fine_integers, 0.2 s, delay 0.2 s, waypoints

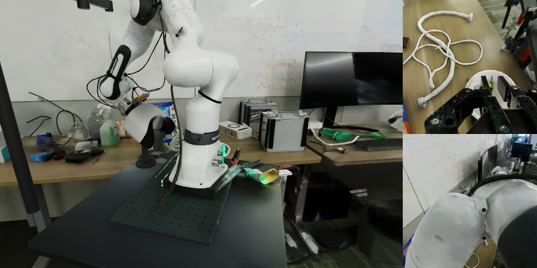R 294 356 150, 12 -72 -68, -99 -16 -1, 23. Camera -705 -222 525, 90 29 -33, 31 -95 0
29376,35617,15027,18886,-16140,8317,2274

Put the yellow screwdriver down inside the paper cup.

28749,39634,22786,20871,-17960,5484,8229
